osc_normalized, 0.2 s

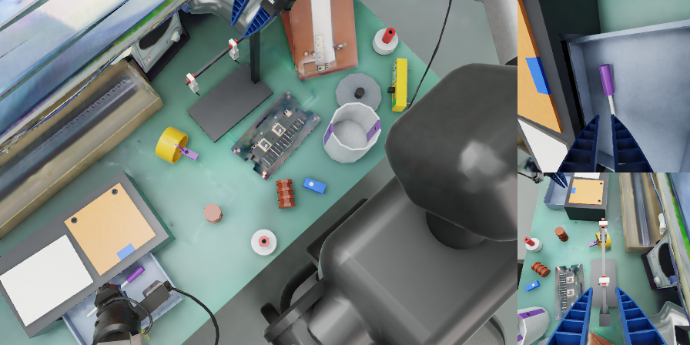R 483 -71 342, 1 64 -77, 100 0 1, 30. L 294 481 73, 45 -8 -89, -88 14 -46, 15. Camera 124 212 1202, 14 -13 -98, -67 -74 0

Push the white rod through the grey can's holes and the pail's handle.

[0.000, 0.000, 0.000, 0.000, 0.000, 0.000, 0.41, -0.007, 0.012, 0.000, -0.020, 0.061, 0.134, 0.71]
